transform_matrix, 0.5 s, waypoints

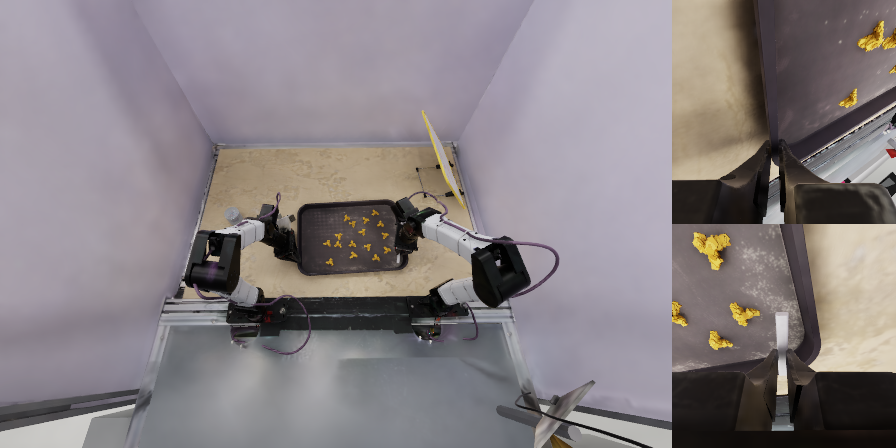R 194 -200 51, 17 -1 -99, -22 -98 -3, 8. L 187 176 23, 1 -52 -85, 3 -85 52, 8. Camera -153 43 962, 45 -1 -89, -3 -100 0
right matrix: 0.962 -0.218 0.167 0.194 -0.219 -0.976 -0.010 -0.200 0.165 -0.027 -0.986 0.051; gripper: 0.008
left matrix: 0.999 0.032 0.009 0.187 0.032 -0.851 -0.525 0.176 -0.009 0.525 -0.851 0.023; gripper: 0.008

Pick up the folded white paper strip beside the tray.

right matrix: 0.955 -0.269 0.122 0.201 -0.258 -0.961 -0.104 -0.197 0.146 0.068 -0.987 0.035; gripper: 0.000
left matrix: 0.999 0.032 0.009 0.187 0.032 -0.851 -0.524 0.176 -0.010 0.524 -0.852 0.023; gripper: 0.000
